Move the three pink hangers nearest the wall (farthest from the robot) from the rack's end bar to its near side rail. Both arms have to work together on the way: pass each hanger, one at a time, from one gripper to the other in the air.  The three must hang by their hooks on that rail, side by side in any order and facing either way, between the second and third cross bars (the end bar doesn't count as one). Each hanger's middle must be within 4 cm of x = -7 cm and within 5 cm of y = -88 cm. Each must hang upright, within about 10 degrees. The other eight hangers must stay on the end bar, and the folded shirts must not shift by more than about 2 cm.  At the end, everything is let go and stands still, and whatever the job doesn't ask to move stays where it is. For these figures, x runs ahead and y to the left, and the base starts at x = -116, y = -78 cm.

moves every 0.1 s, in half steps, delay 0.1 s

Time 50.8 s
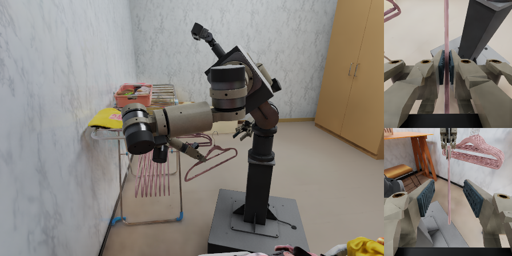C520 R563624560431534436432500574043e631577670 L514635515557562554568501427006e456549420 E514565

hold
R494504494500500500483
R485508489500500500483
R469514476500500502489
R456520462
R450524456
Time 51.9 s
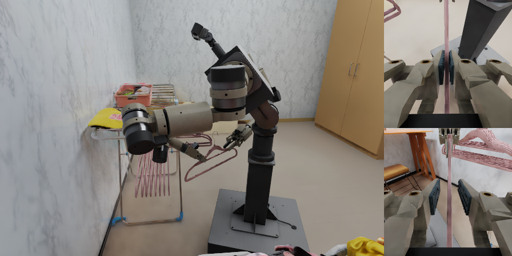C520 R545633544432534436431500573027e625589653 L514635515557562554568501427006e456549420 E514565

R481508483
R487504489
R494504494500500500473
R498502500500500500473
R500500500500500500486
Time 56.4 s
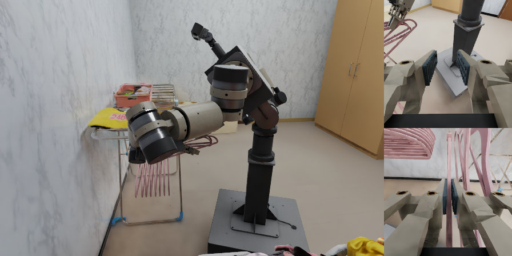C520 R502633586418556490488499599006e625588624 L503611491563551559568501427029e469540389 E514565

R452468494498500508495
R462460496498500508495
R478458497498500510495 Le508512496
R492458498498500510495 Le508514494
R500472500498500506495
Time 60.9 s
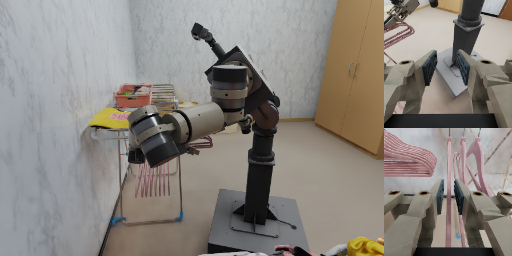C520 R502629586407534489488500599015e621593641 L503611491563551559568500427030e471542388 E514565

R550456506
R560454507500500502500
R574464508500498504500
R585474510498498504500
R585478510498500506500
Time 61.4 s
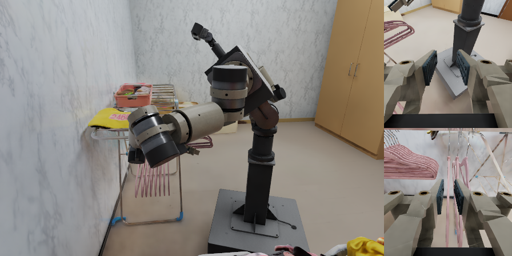C520 R519617588406531488488500599015e631584647 L503611490563551559568500427030e471542388 E514565

R580480508500500506500
R556488503
R534494502
R516496501
hold
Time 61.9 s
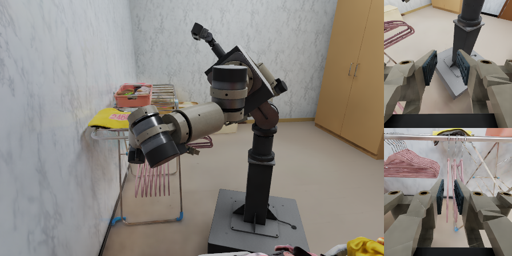C520 R534613590405528488488499599015e636577655 L503611491563551559568500427030e471542388 E514565

hold
hold
hold
hold
hold
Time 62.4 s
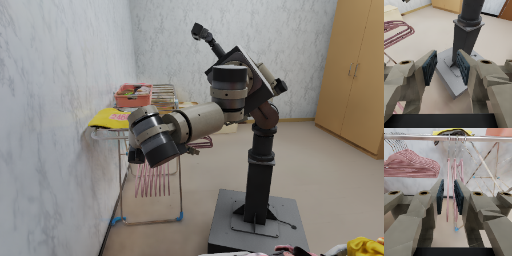C520 R534613590405528488488499599015e636577655 L503611491563551559568500427030e471542388 E514565

hold
hold
hold
hold
hold
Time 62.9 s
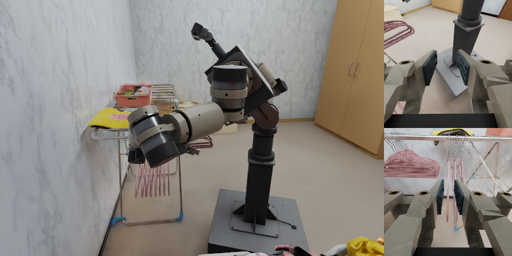C520 R534613590405528488488500599015e636577655 L503611491563551559568500427030e471542388 E514565

hold
hold
hold
hold
hold
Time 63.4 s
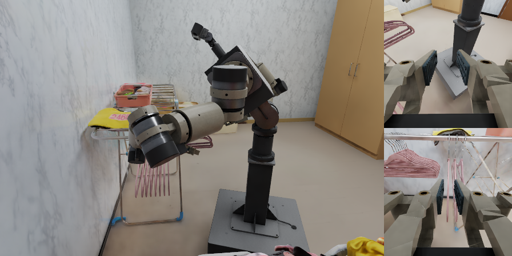C520 R534613590405528488488500599015e636577655 L503611491563551559568500427030e471542388 E514565

done
